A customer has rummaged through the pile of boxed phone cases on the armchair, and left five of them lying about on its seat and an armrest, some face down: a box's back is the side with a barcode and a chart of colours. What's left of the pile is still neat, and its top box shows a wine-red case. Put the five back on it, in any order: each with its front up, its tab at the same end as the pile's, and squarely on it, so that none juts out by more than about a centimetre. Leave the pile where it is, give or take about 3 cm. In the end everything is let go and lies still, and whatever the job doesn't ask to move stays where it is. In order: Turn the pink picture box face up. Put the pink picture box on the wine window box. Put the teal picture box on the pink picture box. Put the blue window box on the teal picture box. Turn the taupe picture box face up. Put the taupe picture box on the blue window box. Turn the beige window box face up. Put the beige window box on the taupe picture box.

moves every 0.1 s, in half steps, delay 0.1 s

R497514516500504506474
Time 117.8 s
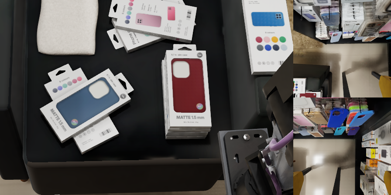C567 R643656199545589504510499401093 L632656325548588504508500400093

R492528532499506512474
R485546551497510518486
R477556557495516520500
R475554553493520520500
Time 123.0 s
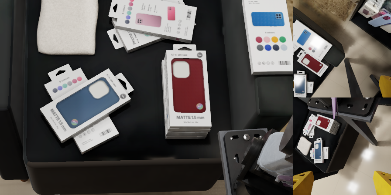C567 R534713274529572564544549425068 L597692367522596518566499425093

R449494566534504508500 L452538532496480508500
R444488575538506510500 L446536531496478506500
R438494585540506508500 L432544535494472508500
R454494570532506506500 L445536527494478508500
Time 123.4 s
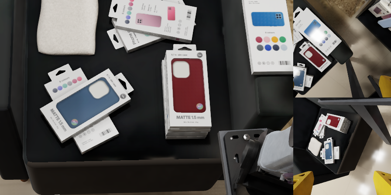C567 R526717283526565571541559430068 L589698373517597518575499434093

R458492572532506504500 L445536521494480506500
R460490580532508504500 L437536517494478506500
R453498590536510504500 L423542516492472508500
R468496574530510504500 L439536511492480506500
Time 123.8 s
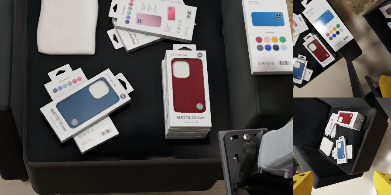C567 R518719292524558578537569437068 L580704376512598517584499445093

R474498575530510504500 L442534507492480506500
R474498579530512504500 L436534503492478506500
R465504592532512506500 L420540500490474505500
R476502573526512503500 L436534497490480505500
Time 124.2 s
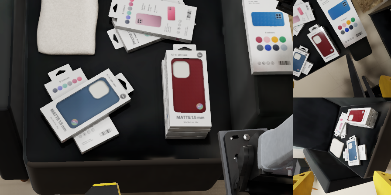C567 R513722300524551582532576443068 L572708378509598515589499455093

R480504571528512503500 L440538497490480505500
R480506577528512503500 L442544497490480503500
R474516589532514506500 L430556494488474503500
R484512569524512503500 L444546493488478503500
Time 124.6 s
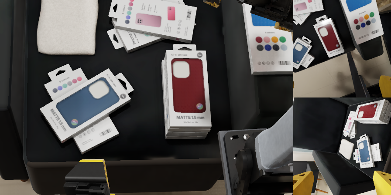C567 R506726313525543587526584452068 L560714378505599511595499469093

R489514568526512503500 L454552496490480503500
R486514571528512505500 L460560498490476503500
R480524583530512508500 L454576496488470503500
R491522566524512505500 L462562496490474501500
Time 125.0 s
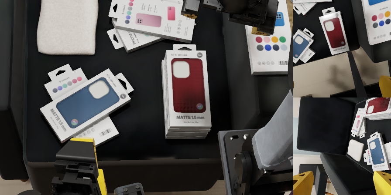C567 R503730321525536590521589459068 L554721378503600508597499478093

R495526562524512505500 L472564499492476502500
R493526564528510507500 L480568503494476502500
R488536574532510510500 L482586499490472501500
R499534556524510507500 L484570495490476501500
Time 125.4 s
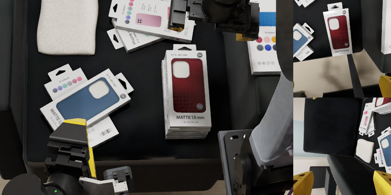C567 R498737333526526593514594470068 L549734379501600504600499490093

R503536552526510507500 L490570497494480502500
R504530548528508509500 L496568502498484502500
R499530550529506511500 L500574500496486502500
R506536540526506509500 L502570498494488502500
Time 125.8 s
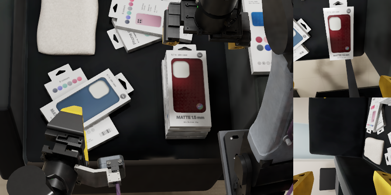C567 R496744341526517595508598481068 L548745379501600501600499499093

R509524526518506505500 L500544500496492502500
R509514518516504503500 L502534500498494502500
R509506514514502503500 L506530496
R507508514514502505500 L508536492
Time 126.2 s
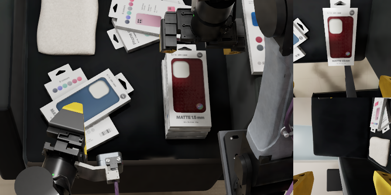C567 R496748345526510596504599489068 L548752380500600502600499503093

R509516510512502503500 L511536487494498500500
R511518511510502503500 L511532489494498500500
R512518509508502500500 L511526489494498502500
R510516508508500500500 L510526491494500502500
